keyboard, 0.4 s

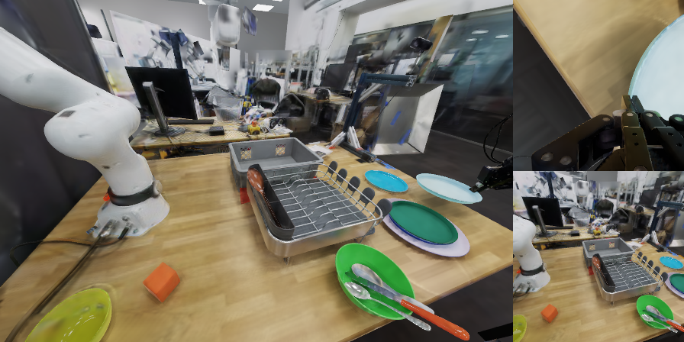R 859 382 482, -42 90 9, -88 -43 23, 3. Camera 469, 1 55 84, 100 -2 0

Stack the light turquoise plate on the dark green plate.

> a11 r2 s9 q1 x3
